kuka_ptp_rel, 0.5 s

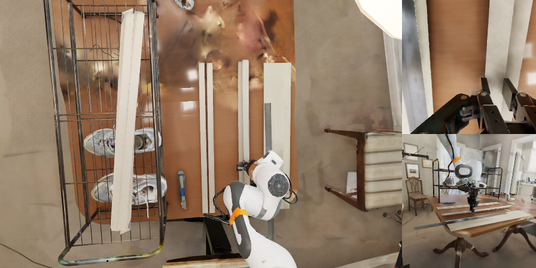R joints 8 34 -13 -121 17 154 -20, 567 -61 24, 1 1 -100, -3 100 1, 24. Camera 792 244 1122, -9 -9 -99, 0 -100 9

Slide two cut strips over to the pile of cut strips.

PTP_REL {A1 6.39, A2 -0.23, A3 -0.01, A4 -0.74, A5 0.10, A6 0.58, A7 6.64}
GRIP(0.5)
